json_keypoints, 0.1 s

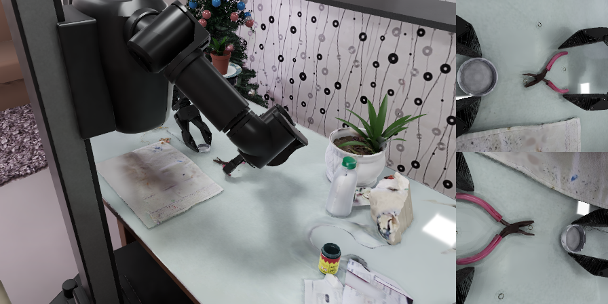R 318 -38 1, -14 56 -82, 97 25 0, 91. L 294 126 12, 5 -70 -71, -100 -8 0, 48. Camera -358 -986 803, 48 70 -53, 82 -57 0
{"right": {"points": [334.4, -105.1, 99.4, 263.7, -51.9, 1.0, 371.5, -24.6, 1.3]}, "left": {"points": [288.0, 209.9, 97.1, 260.5, 123.1, 11.7, 328.4, 128.3, 11.8]}}

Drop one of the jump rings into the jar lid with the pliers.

{"right": {"points": [332.8, -105.4, 96.5, 262.8, -51.8, -1.7, 369.7, -25.1, -1.5]}, "left": {"points": [288.0, 210.1, 96.9, 264.6, 123.6, 11.7, 324.3, 128.2, 11.7]}}
